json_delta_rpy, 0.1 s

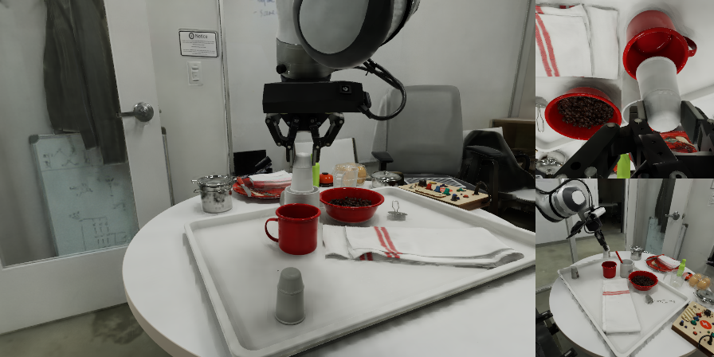R 577 171 200, 35 -22 -91, 57 82 2, 34. Camera 117 497 310, 85 -46 -26, -48 -87 -3

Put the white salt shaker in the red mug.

{"arm": {"position": {"x": 5.0, "y": -1.2, "z": -2.8}, "rotation": {"roll": 0.0, "pitch": 0.0, "yaw": -0.9}, "grip": 0.00}}
